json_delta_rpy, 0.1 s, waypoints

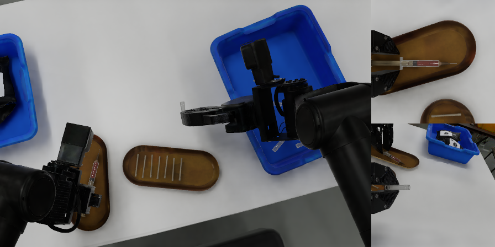R 437 -58 107, 27 70 -66, 21 -71 -67, 8. L 341 193 21, 0 0 -100, -46 -89 0, 26. Camera 255 -4 1021, 18 -5 -98, -25 -97 0

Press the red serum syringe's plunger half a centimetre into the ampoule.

{"right": {"position": {"x": 0.0, "y": 2.4, "z": 0.9}, "rotation": {"roll": -0.1, "pitch": 0.0, "yaw": 0.5}, "grip": 0.00}, "left": {"position": {"x": 0.2, "y": 1.5, "z": -0.2}, "rotation": {"roll": 0.2, "pitch": 0.2, "yaw": 0.1}, "grip": 0.26}}
